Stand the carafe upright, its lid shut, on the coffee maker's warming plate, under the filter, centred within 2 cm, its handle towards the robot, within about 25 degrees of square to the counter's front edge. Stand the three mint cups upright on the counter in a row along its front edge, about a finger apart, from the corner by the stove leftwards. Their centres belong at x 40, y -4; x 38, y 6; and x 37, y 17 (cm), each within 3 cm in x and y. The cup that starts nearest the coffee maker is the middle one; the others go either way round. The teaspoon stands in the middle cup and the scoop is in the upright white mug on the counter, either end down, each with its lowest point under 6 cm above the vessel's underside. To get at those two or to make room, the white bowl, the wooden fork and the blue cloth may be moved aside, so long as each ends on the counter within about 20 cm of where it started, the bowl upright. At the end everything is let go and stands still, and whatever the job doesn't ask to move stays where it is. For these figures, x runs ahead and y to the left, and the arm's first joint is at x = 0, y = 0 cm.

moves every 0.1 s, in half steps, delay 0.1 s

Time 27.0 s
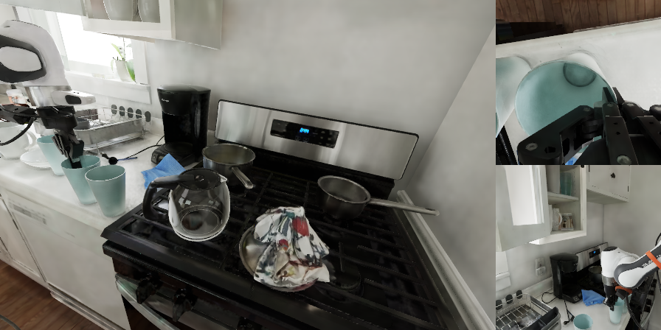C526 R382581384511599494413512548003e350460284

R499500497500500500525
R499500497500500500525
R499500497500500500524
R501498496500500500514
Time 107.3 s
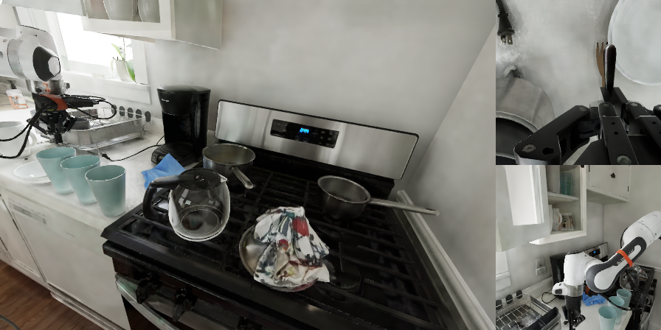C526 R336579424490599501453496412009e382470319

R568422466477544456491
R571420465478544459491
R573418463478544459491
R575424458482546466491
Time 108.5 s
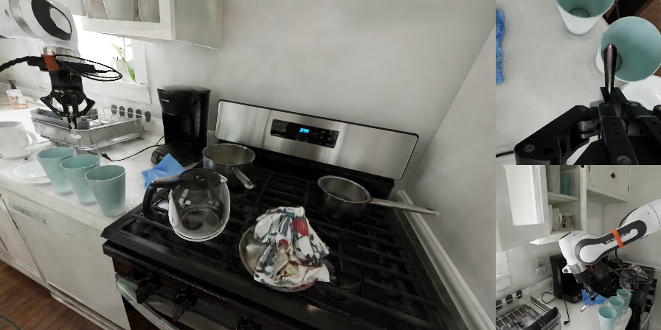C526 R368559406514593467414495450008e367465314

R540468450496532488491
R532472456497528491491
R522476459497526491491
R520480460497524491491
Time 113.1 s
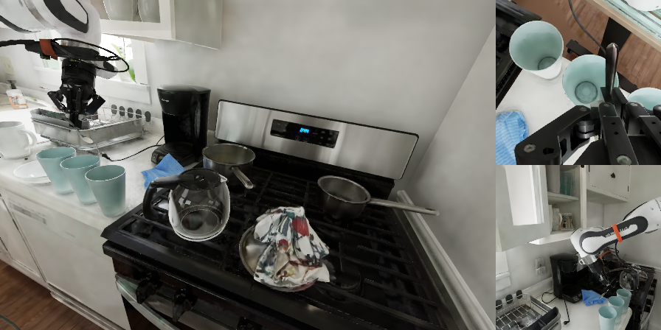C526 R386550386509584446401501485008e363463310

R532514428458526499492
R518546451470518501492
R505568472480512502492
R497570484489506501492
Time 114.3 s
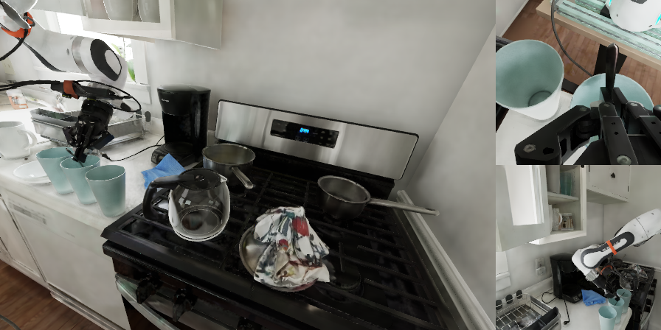C526 R391570376500571429400499498008e384471319

R501524490
R501524490
R501524490
R501524490
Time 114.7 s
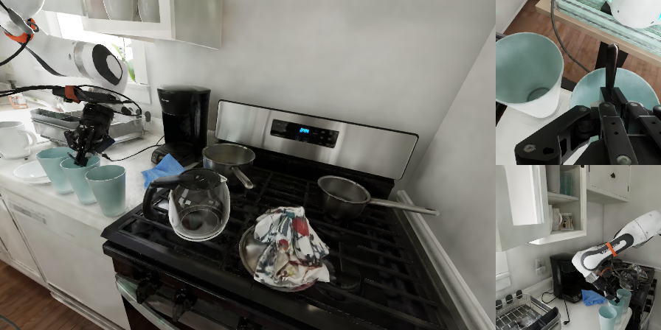C526 R391573376501571429400499498008e385471319

R501518490
R501512490
R501506490
R501504490
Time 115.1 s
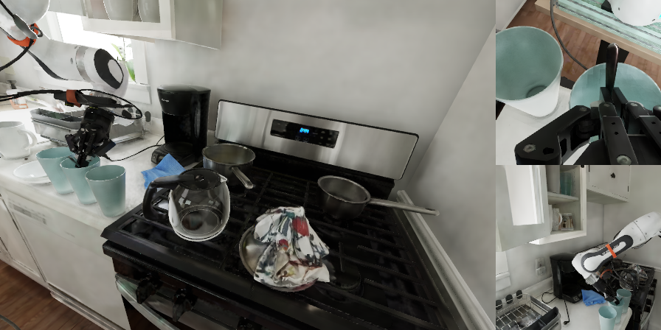C526 R391576376500571429400499498008e386472320

R501502490
R501500492
R502498494
R501496496
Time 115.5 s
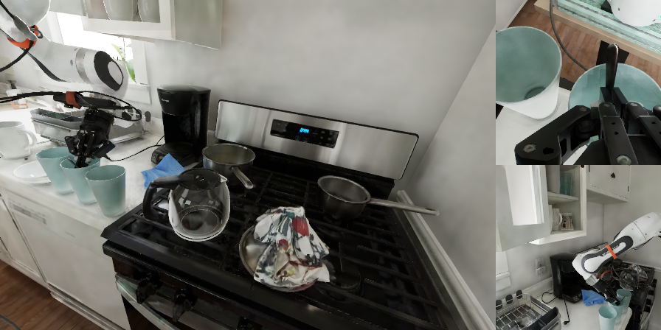C526 R391577375500570429400499498008e386472320

R503494497
R501496498
hold
hold
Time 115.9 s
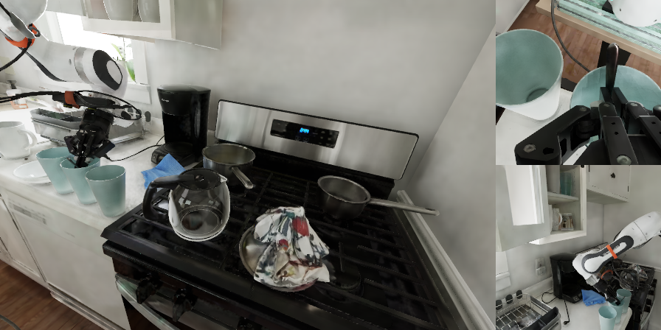C526 R391576375501570429400500498008e386472320

hold
hold
hold
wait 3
R497500501501500503514
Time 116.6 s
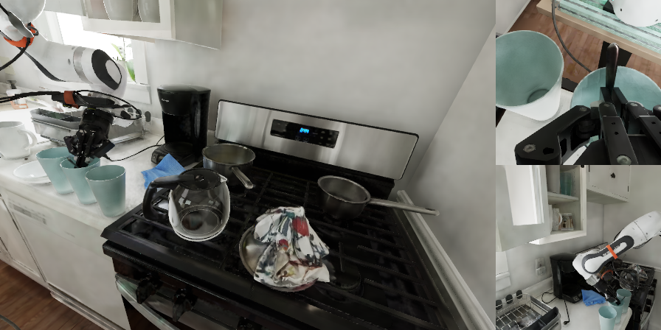C526 R392576375502570429400501498008e385471320

R497500501501500503514
R497500501501500503514
R498498499499500502506
hold
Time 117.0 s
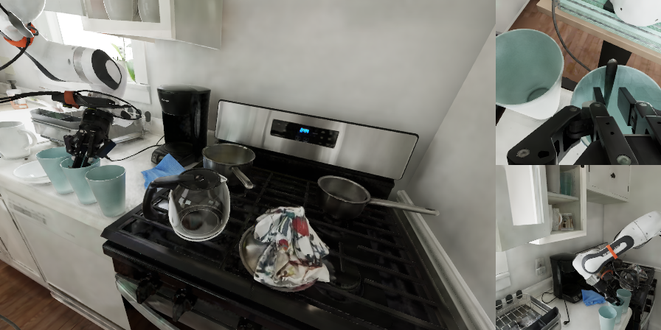C526 R392576375502571429400501498022e385471320

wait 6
R501458515
R502416532
R519396532506506496500
R532394523511510491500
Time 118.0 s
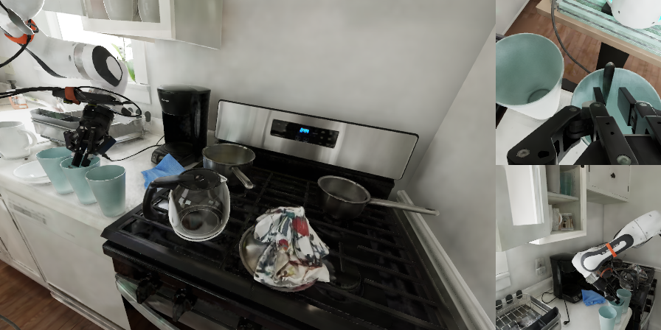C526 R392572376501571429400500499022e384471319

R541418503520520485505
R548442482525526481505
R559460469528532478507
R567472457532532475500
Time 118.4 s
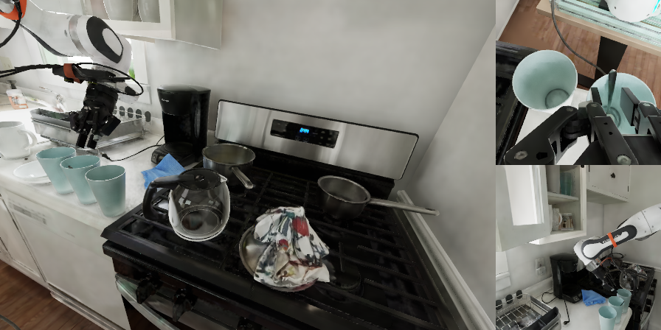C526 R396560379498577436401505509027e376467314

R572478448531532470507
R571478444532532468500
R571478444532534468507
R570478443532534468500
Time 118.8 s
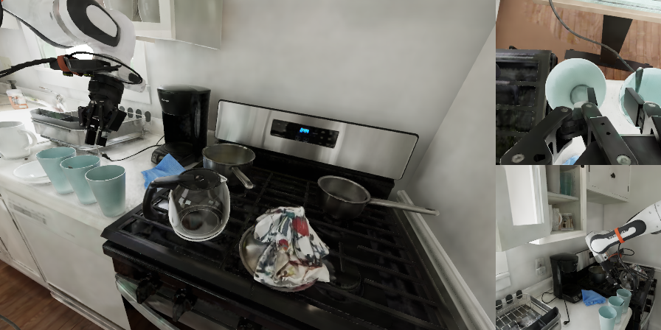C526 R407556374496587450405512528035e361462306

R569480445532534468506
R566484446531532470500
R563490449531532470506
R561496451530534472500
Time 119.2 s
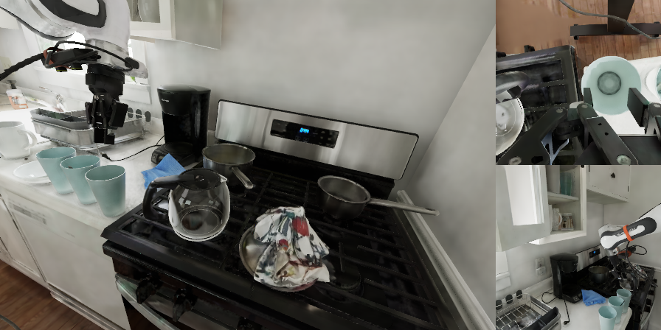C526 R417552368501594466414518547042e345462299

R561504451530534472500
R561510451530536472500
R561518451530538472500
R561524451530538472500
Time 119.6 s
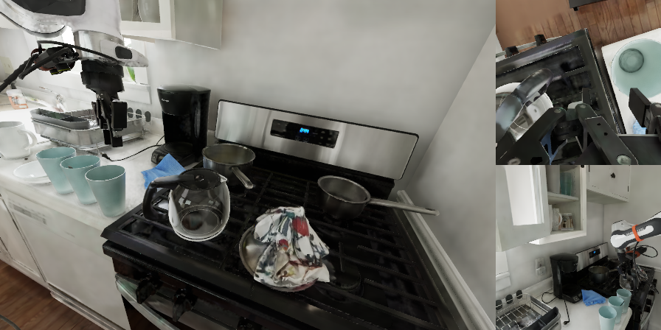C526 R427550363509598482425519563044e334464295

R558526452530540472500
R556528453530540474500
R556528453530540474500
R555528455532540475500
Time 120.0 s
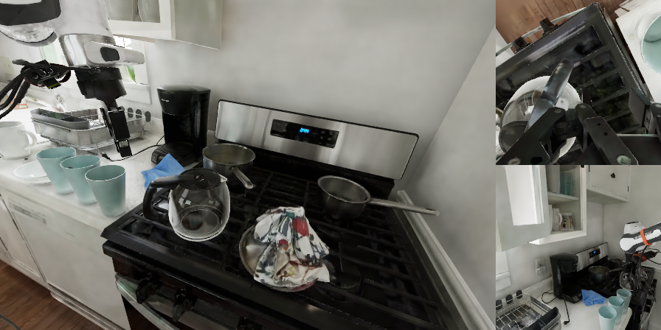C526 R436552357520598496439515578044e326466292

R552528456529538476500
R545526460525534481500
R537524466520530484500
R523518476512522489500
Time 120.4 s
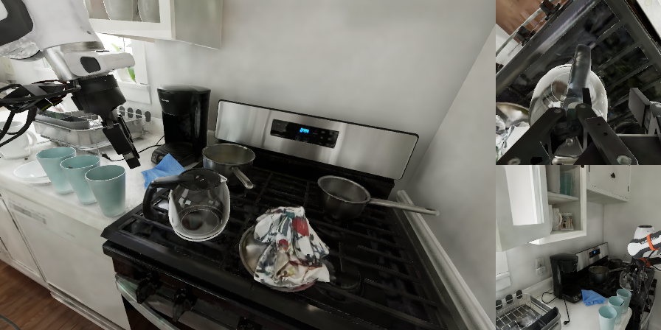C526 R444554352531595508455508589044e321468291

R519518481509518491500
R518516485509516492500
R518516485509516492500
R518518485508516494500
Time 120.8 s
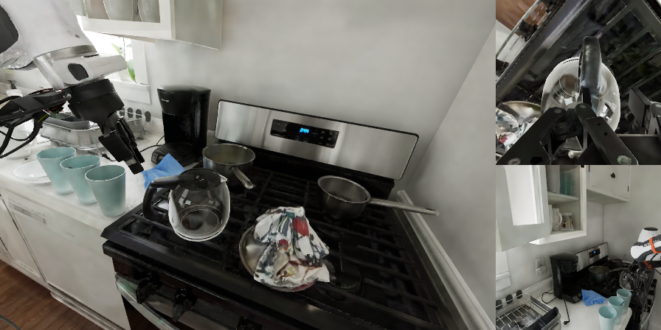C526 R447555349537592511462504592044e320469290

R518518485508514494500
R518518485508514496500
R515518486506512496500
R509516491503510499500
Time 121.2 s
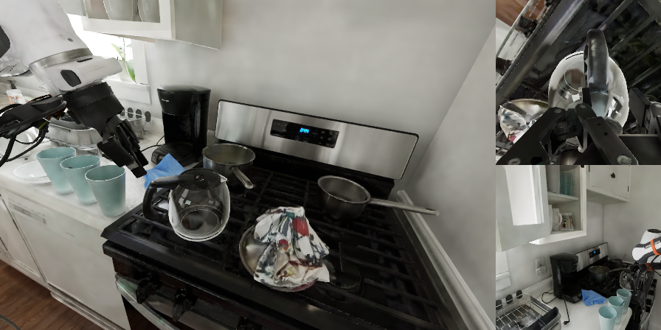C526 R450556348541590514467500594044e319469290

R504514495500508500500
R501514496500506500500
R501512498
R501514498
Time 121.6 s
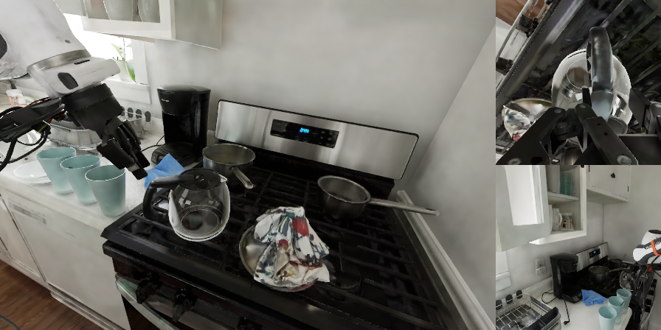C526 R451556347542590514469499595044e319469290

R501512498
R502510501
R501506503
R501504503
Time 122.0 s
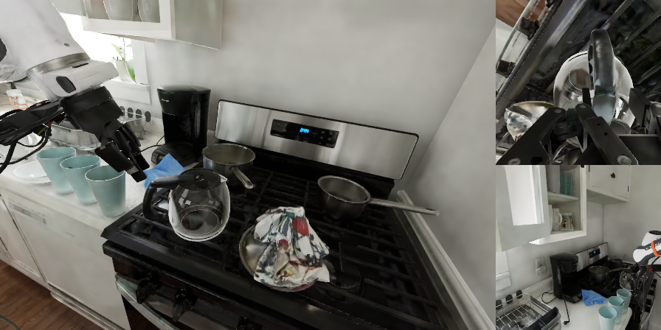C526 R450557346542590514470499596044e319469291

R503502503
hold
hold
hold
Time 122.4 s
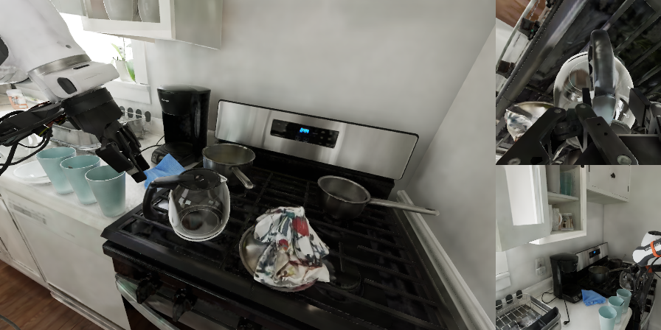C526 R450558347542590513471500596044e319469291

hold
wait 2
R511520504
R520546504
R528568505
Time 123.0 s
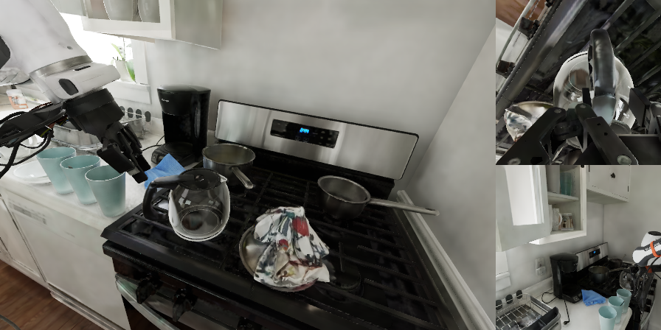C526 R451558347543589513471500596044e321468292

R530584504499502504500
R521568501
R520562503
R518552504
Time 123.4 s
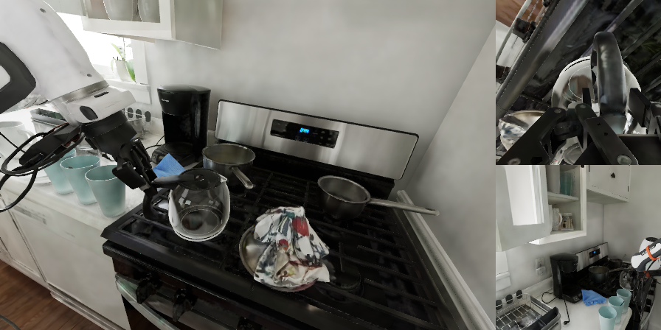C526 R455568348542590513471499596044e331465295

R518544504
R517538506
R515532505
R515526505
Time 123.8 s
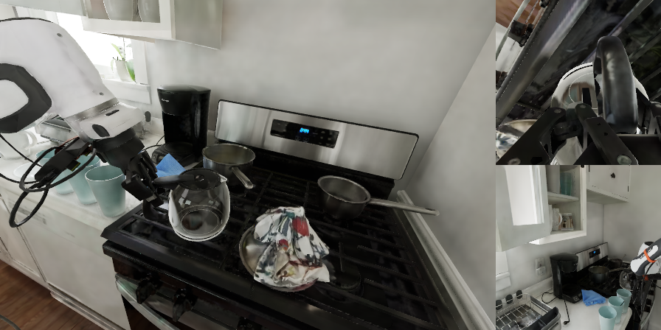C526 R458574348541590513471499596044e338463298

R513518504
R513516504
R513514504
R515514505
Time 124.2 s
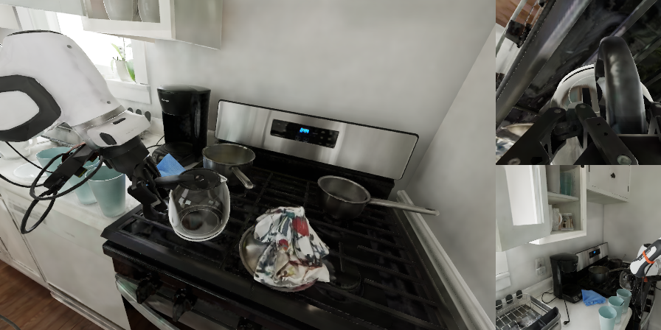C526 R459577349541590513471499596044e343462299

R513514504
R509510503500500500494
R506506502500500500494
R504504501498500499495
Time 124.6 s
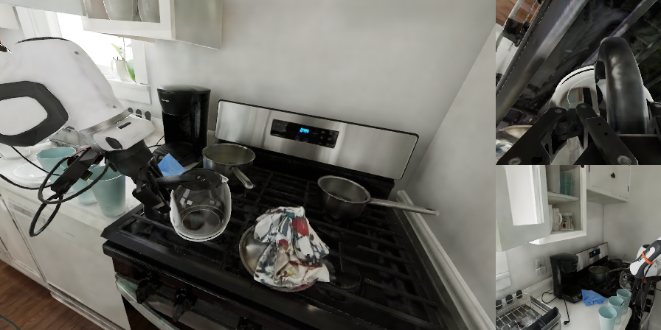C526 R461579349541590513471499596040e346461300

hold
hold
hold
hold
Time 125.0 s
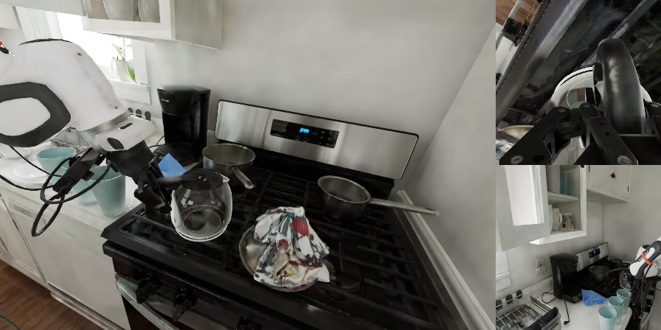C526 R461579349541590513471500596038e347461300

hold
hold
hold
R500500500500500500462
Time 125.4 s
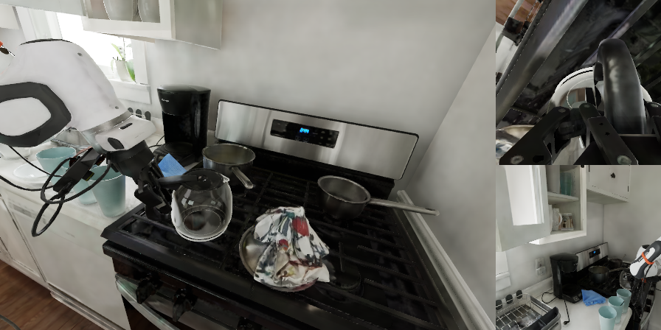C526 R461580349542590512471500596038e347461300

R500500500500500500462
R500500500500500500465
R500500500500500500468
R500500500500500500468
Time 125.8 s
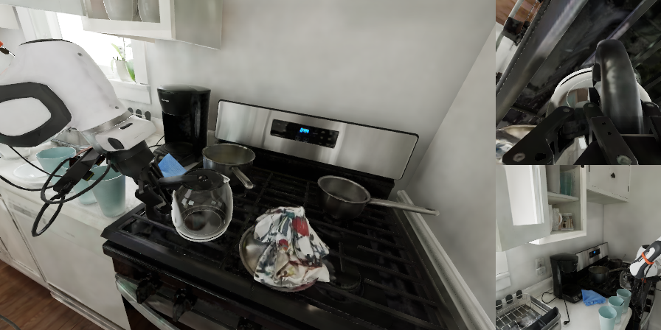C526 R461580349542590512471500596032e346461300

R500500500500500500468
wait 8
R500466500
R500432500
R494400506
R487372515
R466378539501486496490
R445398558503476497490
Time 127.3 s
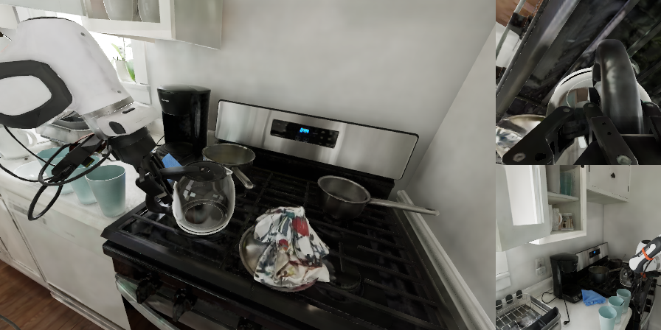C526 R462571350541591511472501596032e342462299

R444430553503476497490
R439450558504472499490
R436458559504470499490
R431462568504468501490
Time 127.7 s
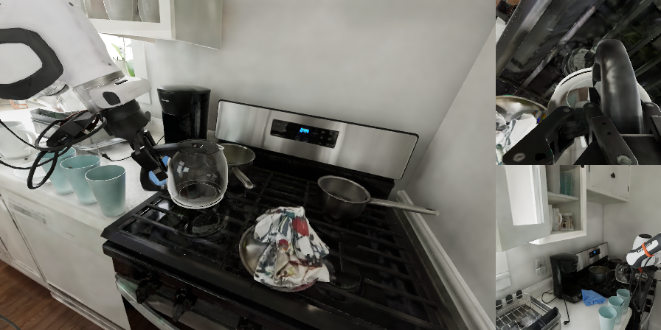C526 R456563358541590515463501593032e334463295

R443464551504476501490
R442462554504474501490
R441458558504472501490
R432456570504468501490
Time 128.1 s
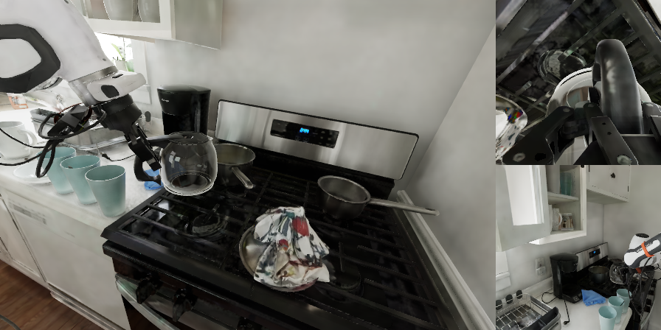C526 R448562367538590519452502588032e332464293

R446458556506474502490
R443460559506472502490
R439464562506470502490
R432464572506466502490
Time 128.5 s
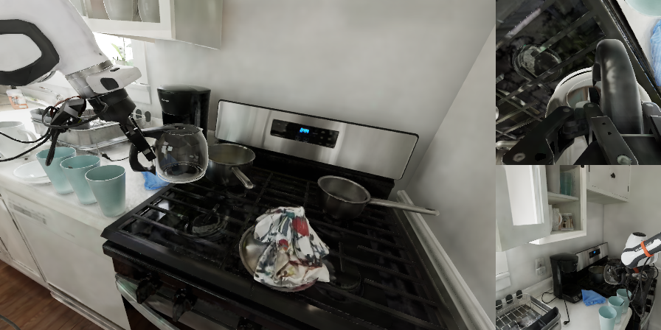C526 R441560375536590523442502582032e331464290

R445468558506472502490
R443474563506472502490
R442482567505470504490
R437488574505468504490
